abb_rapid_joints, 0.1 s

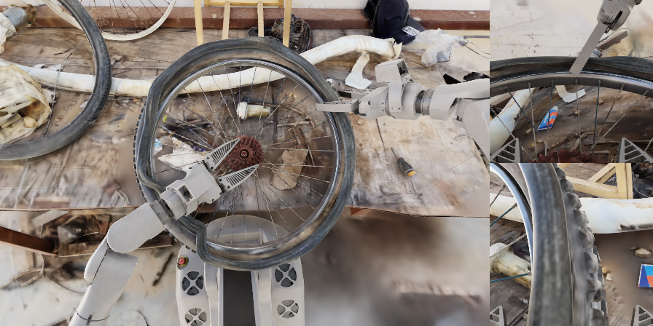R joints -31 -61 -23 -79 43 -50 48, 537 -327 165, 57 53 -63, 55 -81 -18, 96. L joints 80 27 13 -126 -1 15 -35, 370 -50 170, 59 -79 -18, -79 -52 -33, 75. Base. Camera 80 -29 760, 41 -3 -91, -8 -100 0
T_ROB_R: MoveAbsJ [-31.4,-60.8,-23.5,-79.2,43.2,-50.0,47.7], vmax, fine, tool0;
T_ROB_R: g_MoveTo 96.0;
T_ROB_L: MoveAbsJ [80.4,27.0,13.1,-125.7,-1.3,15.4,-34.8], vmax, fine, tool0;
T_ROB_L: g_MoveTo 74.7;
Set_base [0.0,0.0,0.0];

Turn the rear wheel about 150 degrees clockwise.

T_ROB_R: MoveAbsJ [-31.3,-60.4,-23.6,-78.9,43.0,-49.6,47.7], vmax, fine, tool0;
T_ROB_R: g_MoveTo 84.3;
T_ROB_L: MoveAbsJ [79.8,26.7,13.7,-125.3,-0.9,15.6,-34.5], vmax, fine, tool0;
T_ROB_L: g_MoveTo 61.6;
Set_base [-0.1,0.2,0.0];
